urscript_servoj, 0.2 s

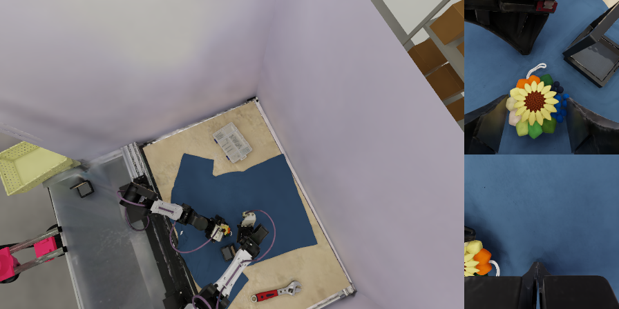R joints 23 128 99 -52 -25 -37, 378 -84 18, -5 44 -90, 88 -41 -25, 0. L joints -48 104 43 34 0 1, 306 -39 44, 59 -67 -46, -75 -66 0, 64. Camera 385 24 1313, 10 21 -97, 91 -41 0
servoj([0.4048, 2.2270, 1.7220, -0.9003, -0.4323, -0.6376]) # right
rq_move(255) # right
servoj([-0.8307, 1.8222, 0.7587, 0.5983, -0.0030, 0.0179]) # left
rq_move(70) # left

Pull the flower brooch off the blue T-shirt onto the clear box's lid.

servoj([0.4064, 2.2278, 1.7225, -0.9071, -0.4198, -0.6376]) # right
servoj([-0.7449, 1.6237, 0.6965, 0.4715, 0.0730, 0.0571]) # left
rq_move(140) # left
